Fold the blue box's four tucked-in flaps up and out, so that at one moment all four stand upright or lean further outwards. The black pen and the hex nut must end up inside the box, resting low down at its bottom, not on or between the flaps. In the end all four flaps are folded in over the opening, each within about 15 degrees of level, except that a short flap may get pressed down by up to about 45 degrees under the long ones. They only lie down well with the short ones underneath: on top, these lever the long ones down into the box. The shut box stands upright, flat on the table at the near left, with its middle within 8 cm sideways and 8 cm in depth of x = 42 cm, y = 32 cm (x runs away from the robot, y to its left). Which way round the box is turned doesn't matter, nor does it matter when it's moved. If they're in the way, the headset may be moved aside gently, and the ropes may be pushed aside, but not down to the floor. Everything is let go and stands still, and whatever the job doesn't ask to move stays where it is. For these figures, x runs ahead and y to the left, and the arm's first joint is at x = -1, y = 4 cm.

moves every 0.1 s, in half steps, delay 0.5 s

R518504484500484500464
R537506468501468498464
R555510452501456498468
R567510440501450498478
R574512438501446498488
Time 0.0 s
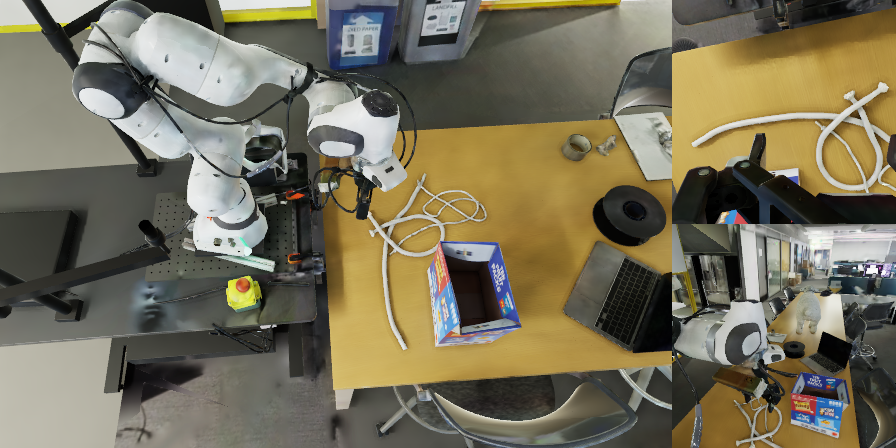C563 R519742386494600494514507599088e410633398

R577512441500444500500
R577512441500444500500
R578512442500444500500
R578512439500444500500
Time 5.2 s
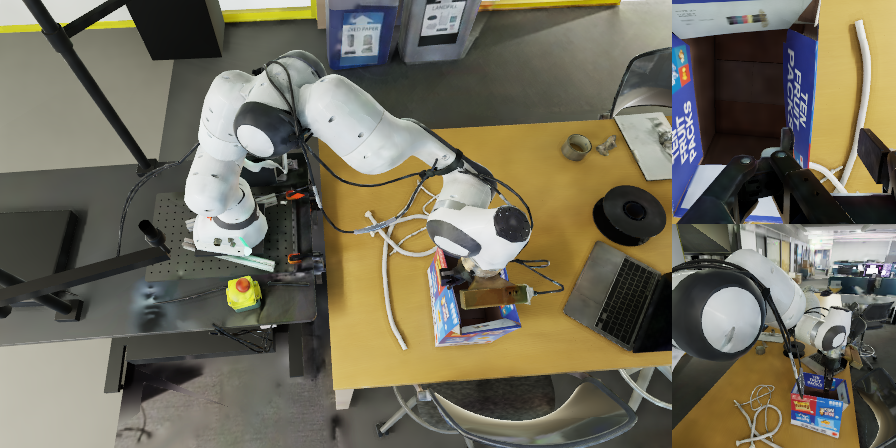C563 R578759337498600502400498491052e479646384

R498540509496504495500
R498534509496504495500
R498530506496502495500
R498526506496502495500
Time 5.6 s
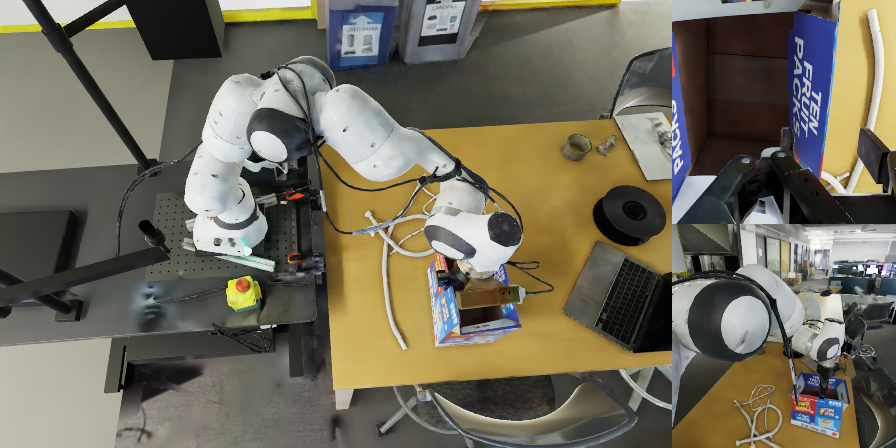C563 R579770341498600502400498491052e483650384

R498524506496502495500
R499522504496504495500
R499522504496504495500
R498522503496504495500
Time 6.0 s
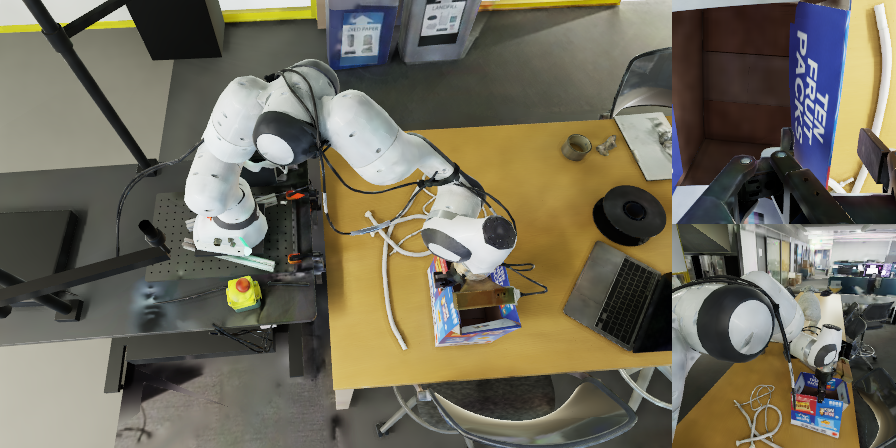C563 R578776342497600502400498491052e485651384

R498518503496502495500
R498512503496502495500
R499506502496502495500
R499504502496502495500
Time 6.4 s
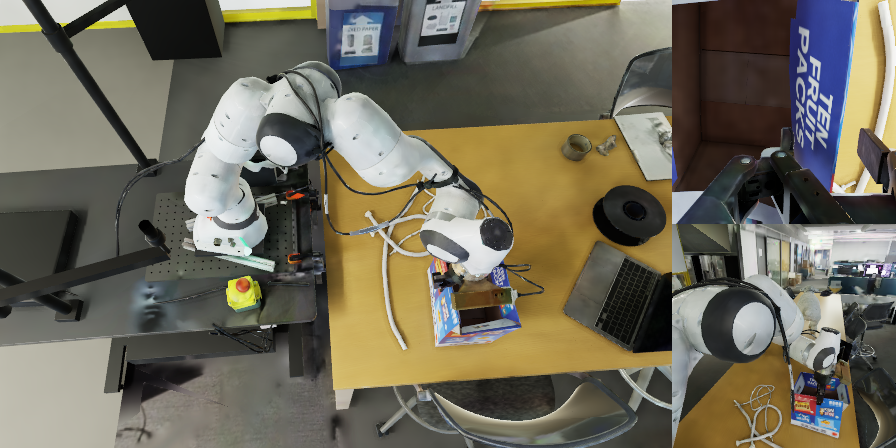C563 R578779343497600502400498491052e487652384

R499502502496502495500
R499502502496504495500
R496502502
R495500504
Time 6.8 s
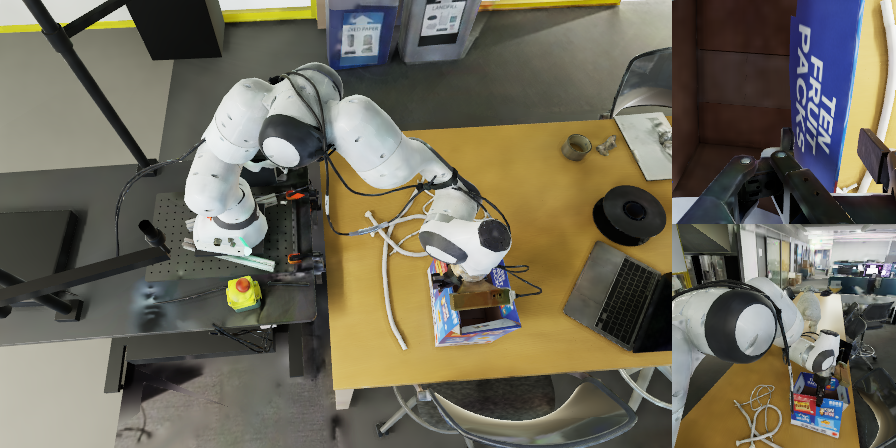C563 R578781343497600502400498491052e487653384

R495496504
R498492503
R498490503
R499492502
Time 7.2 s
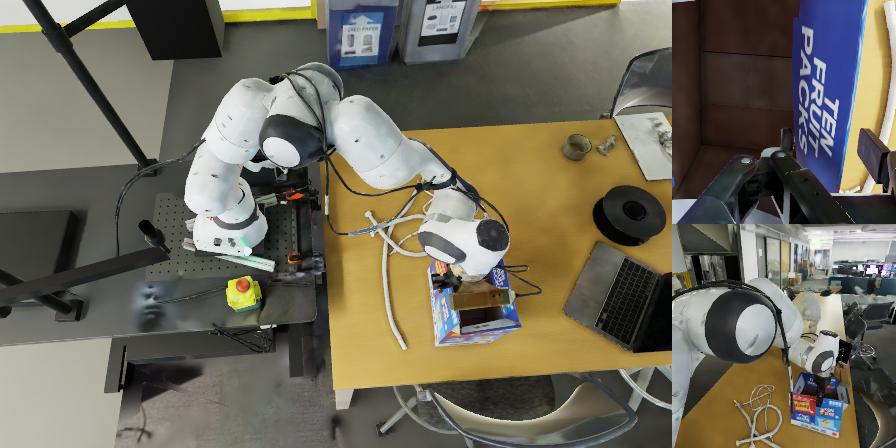C563 R579782343499600501400499491052e487653384

R499496502
hold
hold
hold
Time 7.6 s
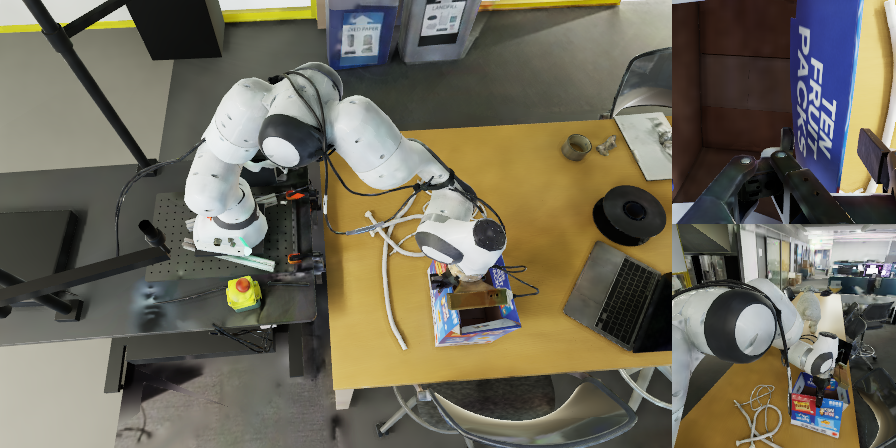C563 R578782343500600500400500492052e487653384

hold
hold
hold
hold
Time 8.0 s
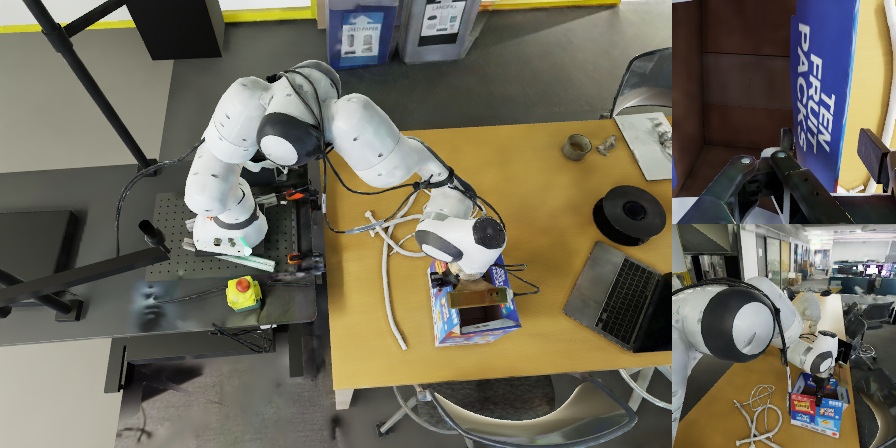C563 R578781343500600501400500493052e486652384

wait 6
R500502497499498502460
R500502497499498502460
R498502499499498502460
R500502500500500500462
R500502500500500500472
R500502500500500500482
R500502500500500500491
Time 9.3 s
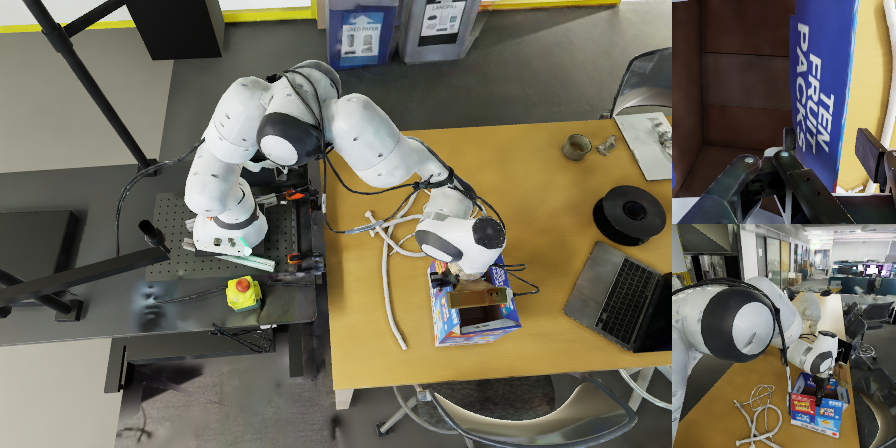C563 R578781343500600500400500492044e486652384

R500502500500500500491
R500502500500500500491
hold
hold
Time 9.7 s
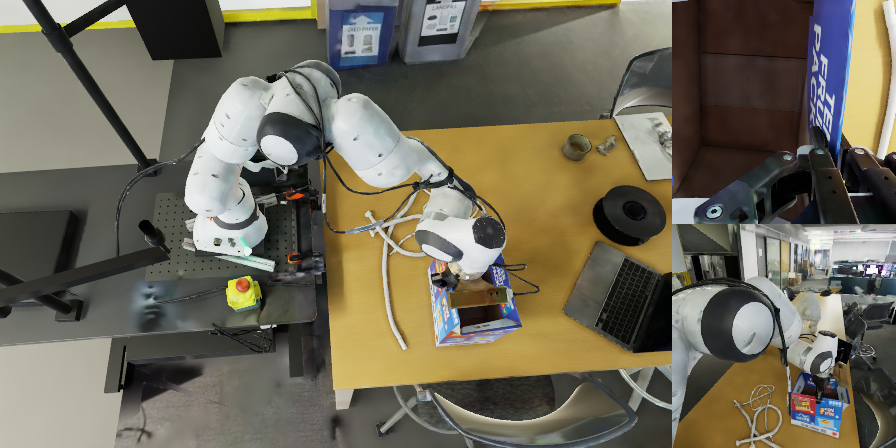C563 R578781343500600500400500492010e486652384

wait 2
R497460510
R496420522
R489406547500508500491
R484400569501514498491
R479416570501516498491
R469442579501520498491
R462462585501524498491
R459474592500526500491
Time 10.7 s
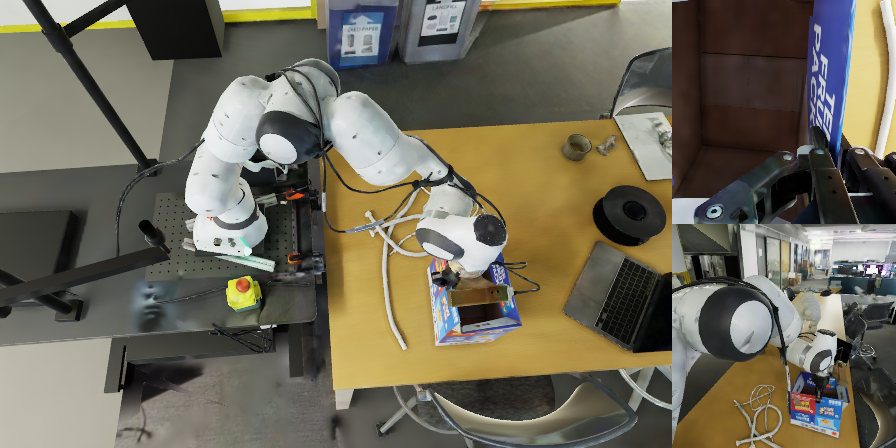C563 R578779344499600500400499492010e485651385

R466478570501520498491
R469478572500522497491
R472476575499524494491
R472476585499528494491
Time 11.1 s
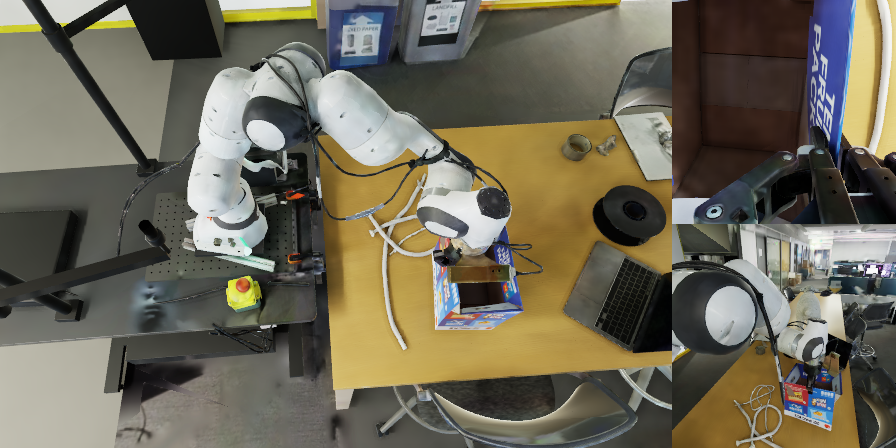C563 R578770355499600500400499501010e480646389

R478476567499520492491
R479476572499520492491
R479478575499524492491
R475478587499526492491
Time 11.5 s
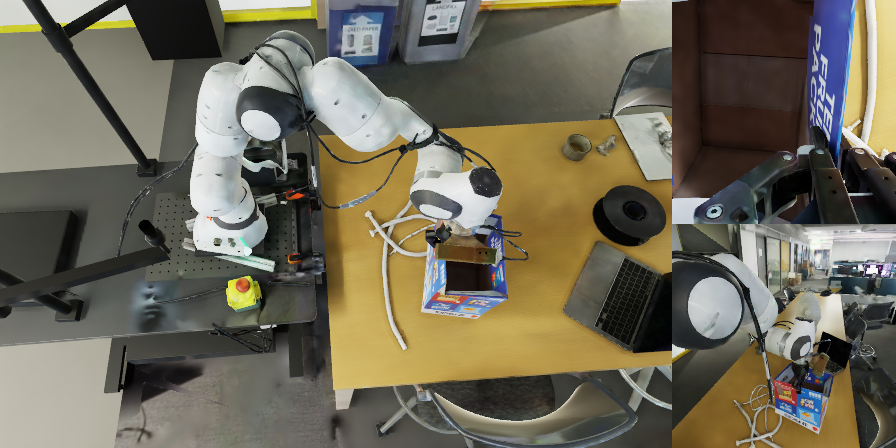C563 R573769367497600500401497512010e476643392

R482478569501520493491
R480478571502520491491
R481476574500524490491
R478478584499528492491
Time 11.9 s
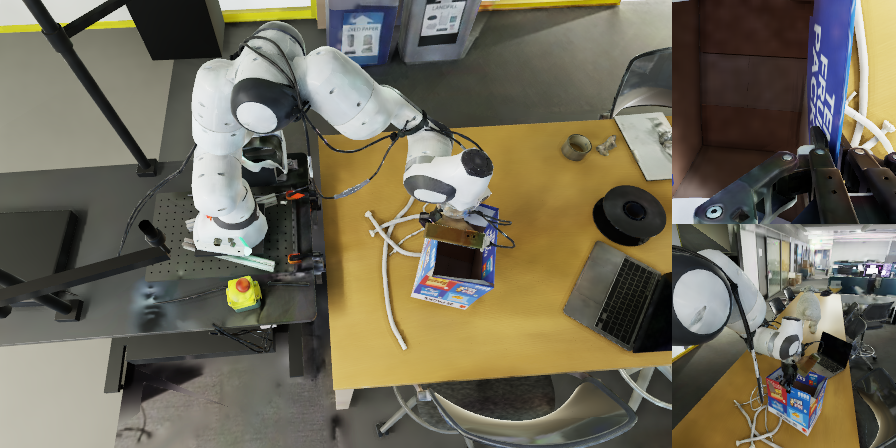C563 R570769378496600500403496524010e473641395

R482478569499520492491
R481478574501520493491
R482478575502524491491
R479478582502526491491
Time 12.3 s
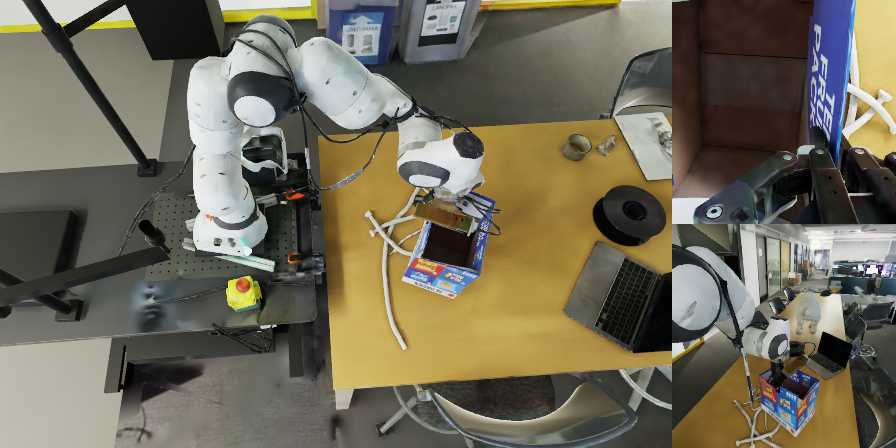C563 R568769389496600500406496535010e470639398

R482478565499520492491
R482478569499520492491
R481478574501524493491
R479478585502526491491
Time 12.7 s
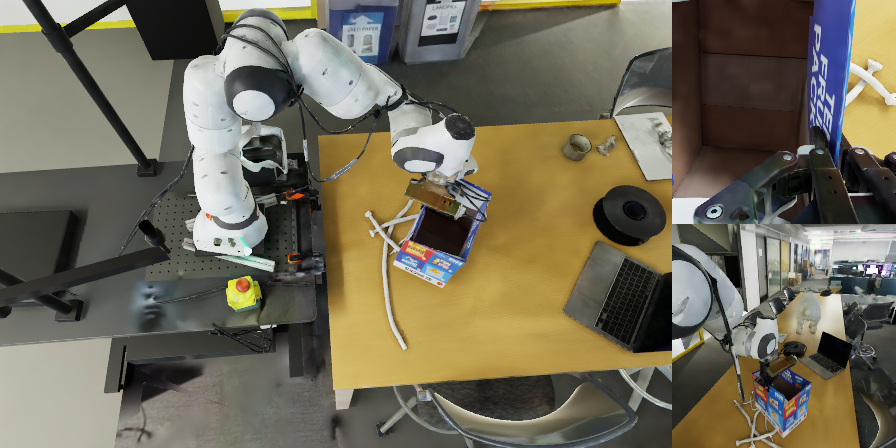C563 R565769401496600500411497546010e468638400

R484480566502520491491
R483480570502520491491
R482480572501524493491
R480478584501528493491
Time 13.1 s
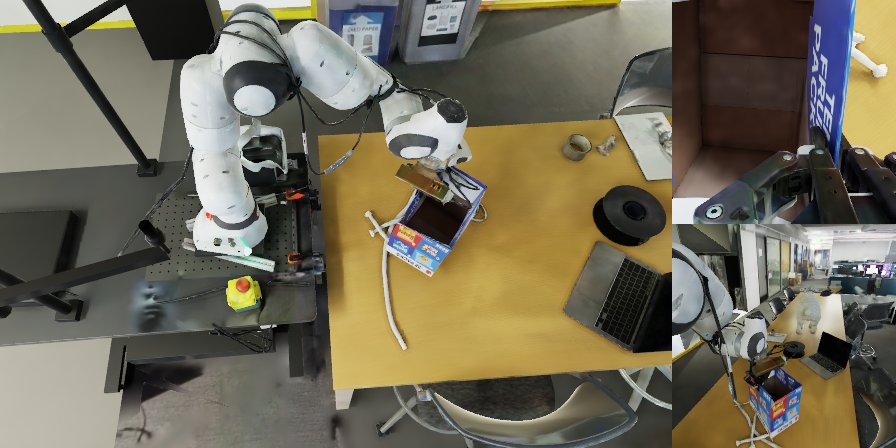C563 R562769412496600499417497556010e466638402

R484478566501520493491
R484478569501520493491
R483480570501524493491
R482480582501526493491
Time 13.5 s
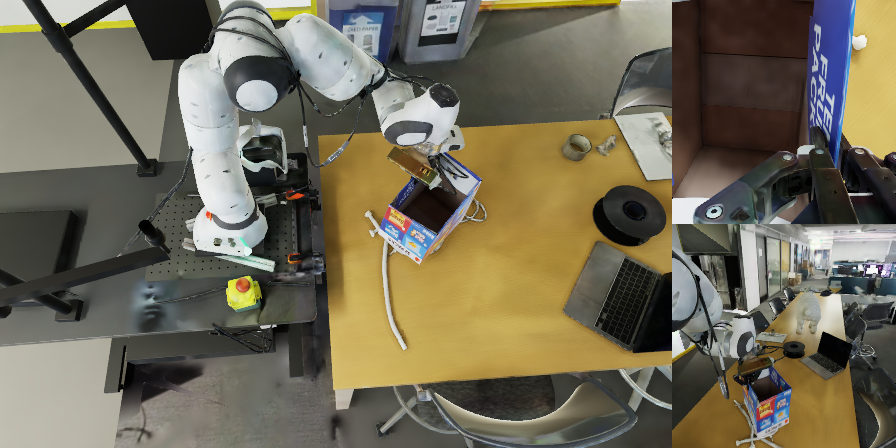C563 R560769423496600500424497565010e465637404

R487480566501520493491
R489480570501520493491
R491480574501524493491
R489480585501526493491
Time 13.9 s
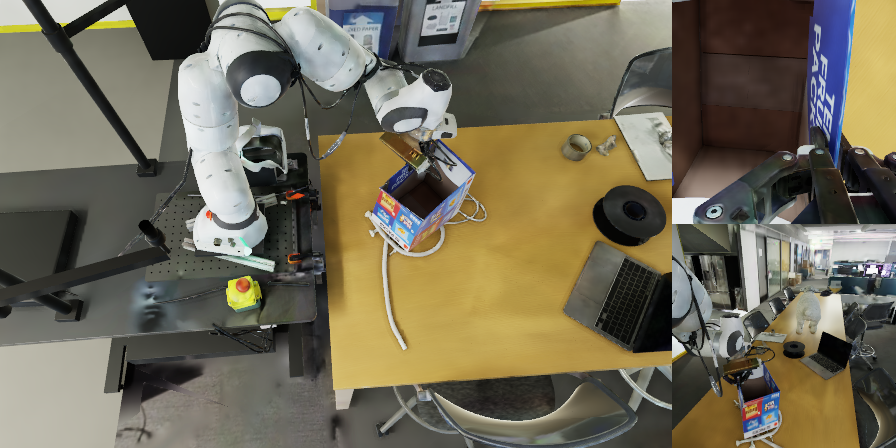C563 R557769434496600500433498574010e464637407

R496480568501520493491
R496484573502520494491
R497486576502524494491
R495488588501528496491
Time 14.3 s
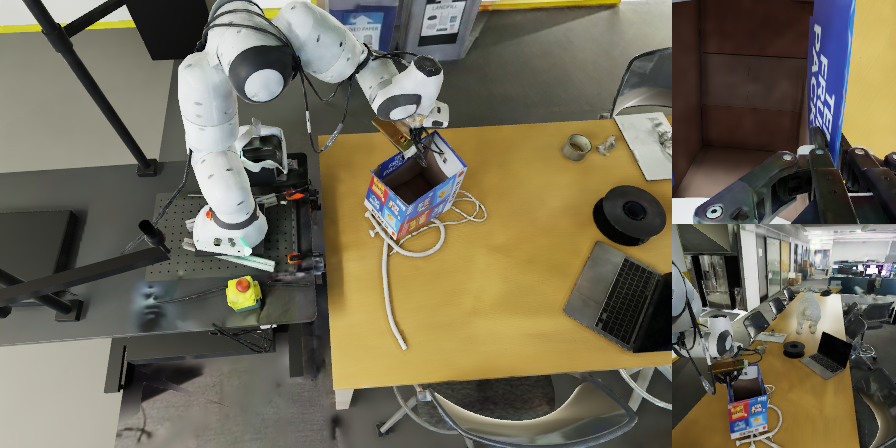C563 R553769446497600499443499582010e463637409

R499490573501520496491
R498492577501520496491
R497492582500524497491
R496490590500526497491
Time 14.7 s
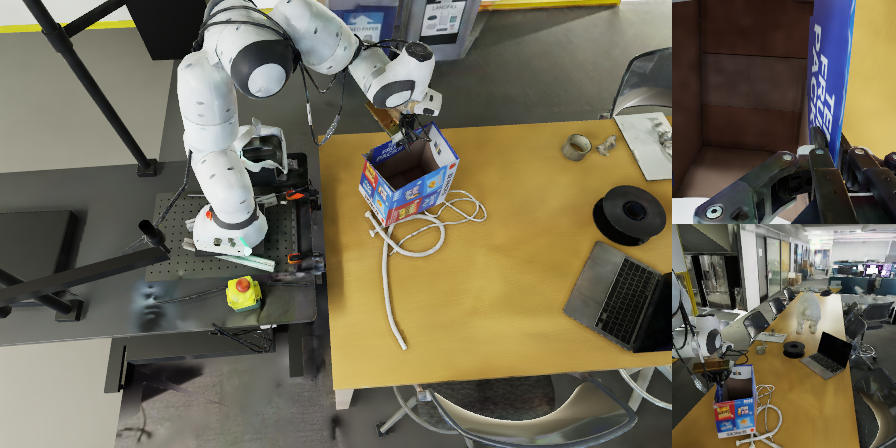C563 R550768456498600499452499588010e462637412

R497490572500520497491
R495490575500520497491
R493490578498524499491
R490490588500526500491
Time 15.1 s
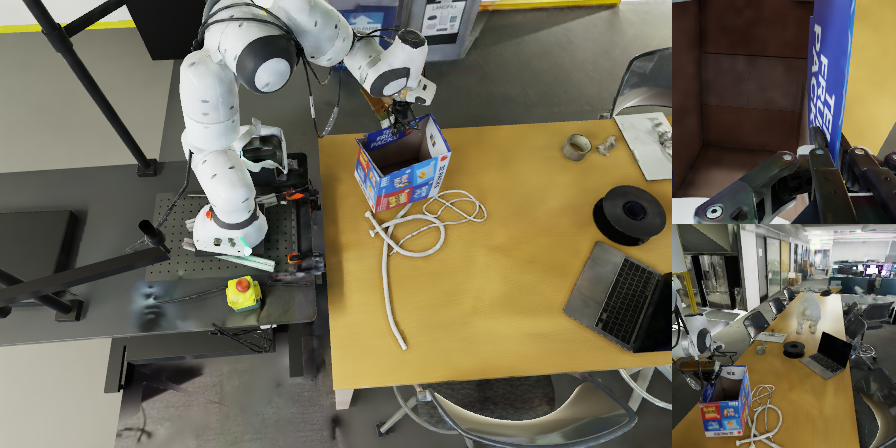C563 R547768467499600500462500593010e463638415

R493490571500520500491
R492498572499520502491
R492506575499522502491
R493508571497520500491
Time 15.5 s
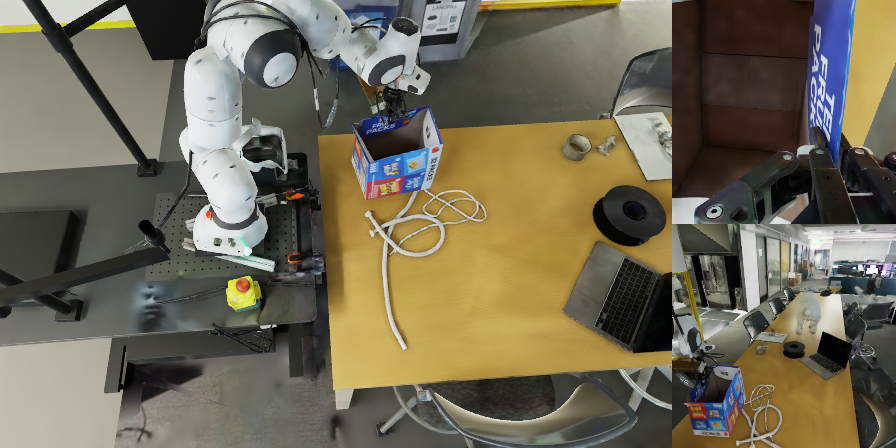C563 R545768479500600500473500596010e464640418

R495522562497514500491
R499532547499508502491
R501534534
R506532525
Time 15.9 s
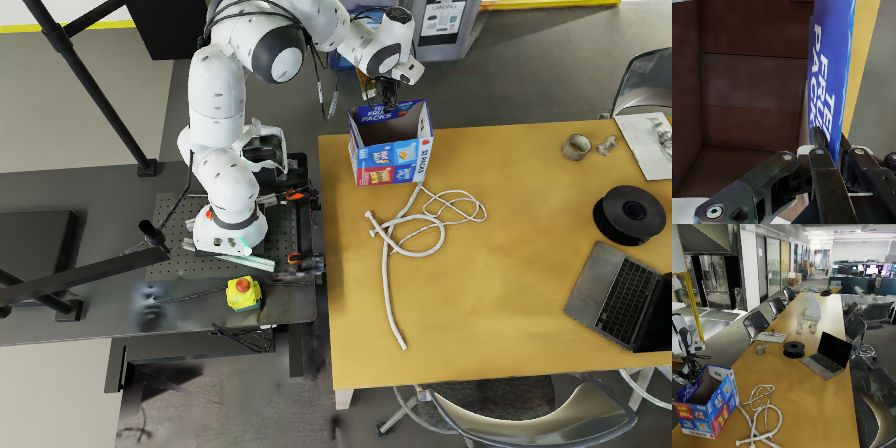C563 R543768490500600501485499599010e465642423

R510526523
R511518521
R510512520
R509510517
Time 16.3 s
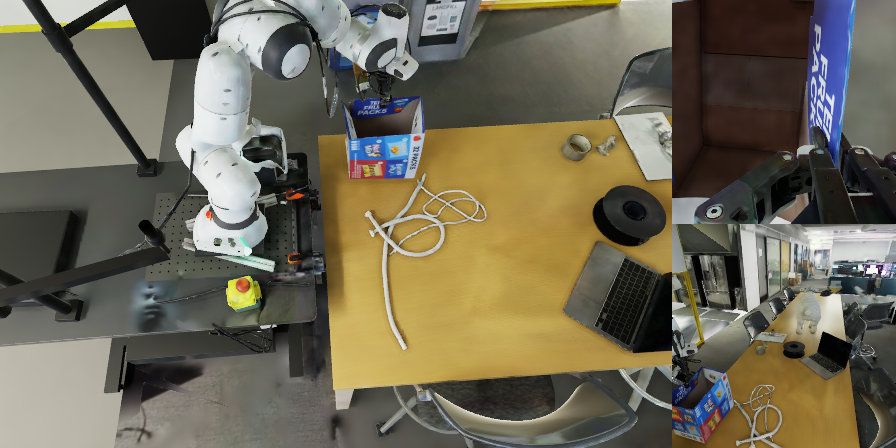C563 R540773498499600500491500600010e467645427

R509508517
R508508516
R508508516
R509506515
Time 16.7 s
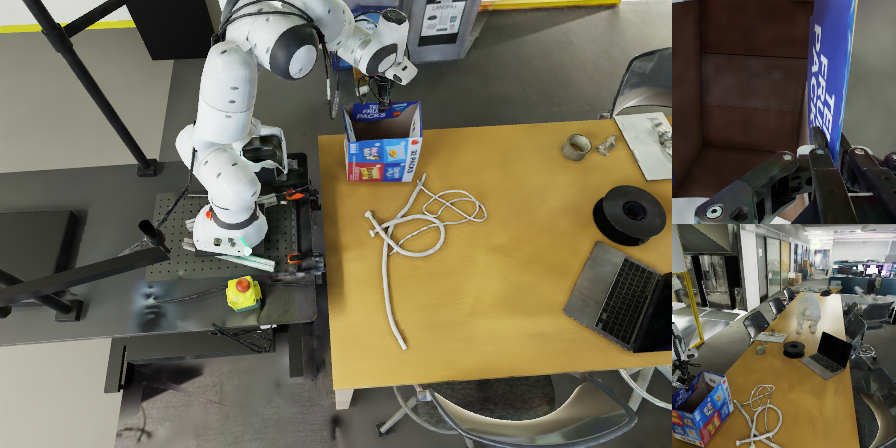C563 R540779499498600499492501600010e470648430

R507506513
R507504513
R507504513
R507504513
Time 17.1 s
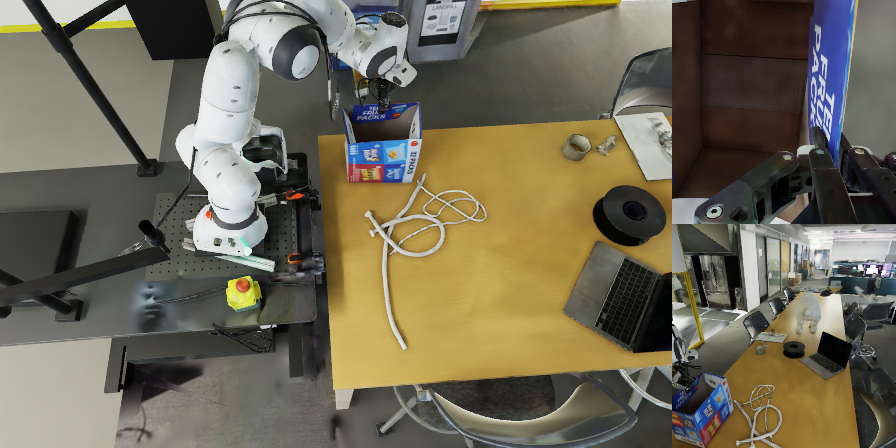C563 R540781499498600499492501600010e471649431

R507504513
R509504512
R507504511
R505504506
R503504502
R503504500
R501504498
